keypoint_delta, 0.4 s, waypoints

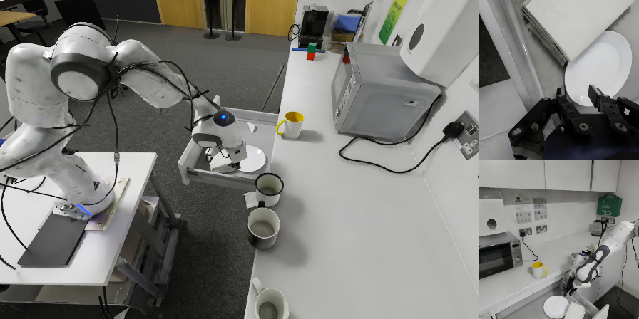R 5 742 659, 17 95 26, 40 -30 87, 43. Camera 629, 0 74 68, 100 0 0

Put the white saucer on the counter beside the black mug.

R494524498497497516499496504
